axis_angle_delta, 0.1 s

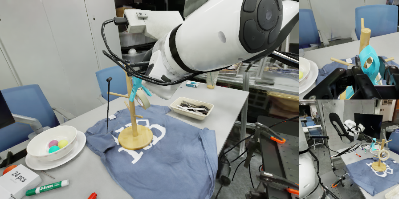R 604 121 345, 81 -45 -38, -49 -87 0, 33. Camera 344 491 470, 46 -77 -45, -87 -50 -4

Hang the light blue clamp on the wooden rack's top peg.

position: 0.3 -0.2 -0.2; rotation: -0.24 -0.17 -0.96 0.1; gripper: 0.0
